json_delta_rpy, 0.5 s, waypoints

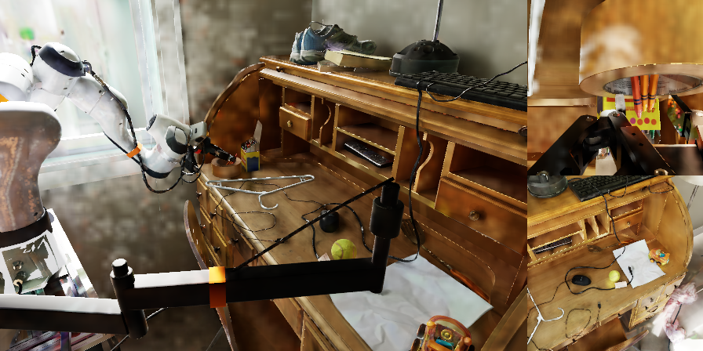R 721 262 236, 83 -10 -55, 12 99 0, 46. Camera 11 -854 751, 57 71 -41, 78 -62 0

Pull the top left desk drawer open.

{"arm": {"position": {"x": -25.4, "y": 6.7, "z": 32.7}, "grip": 0.68}}
